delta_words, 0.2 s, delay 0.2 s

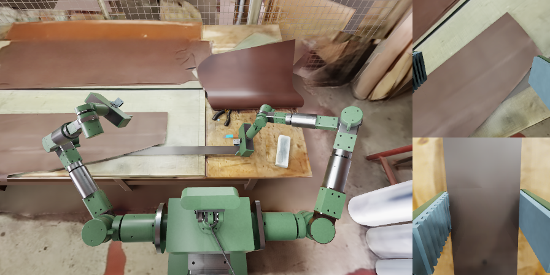R 175 1121 545, -23 97 0, -1 0 100, 48. L -358 804 571, 3 83 56, 79 33 -52, 86. Camera 1136, 0 88 48, 100 0 0

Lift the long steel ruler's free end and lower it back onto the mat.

R down 14 near 1 tipaway 0 close 18 L tipaway 0
